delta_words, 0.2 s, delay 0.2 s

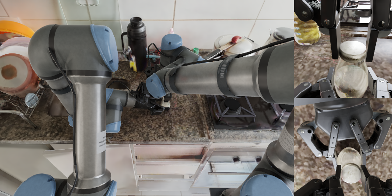R 85 678 578, 0 100 0, -2 0 100, 31. L 89 733 579, 91 38 15, 16 0 -99, 50. Camera 758, -1 76 65, 100 1 0

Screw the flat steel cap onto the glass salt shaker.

R right 0 cw 12 close 31 L right 0 close 40
